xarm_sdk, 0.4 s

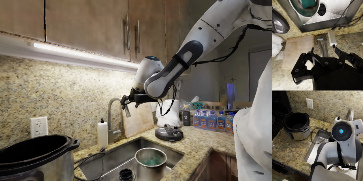R 556 -63 439, 65 -16 -75, 24 97 1, 85. Camera 35 401 541, 70 -71 1, -71 -70 -3
arm.set_servo_cartesian([556.1, -63.2, 438.8, 179.6, 41.8, 165.9])
arm.set_gripper_position(850)

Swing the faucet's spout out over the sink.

arm.set_servo_cartesian([519.1, -56.3, 456.6, 180.0, 38.3, 166.2])
arm.set_gripper_position(846)
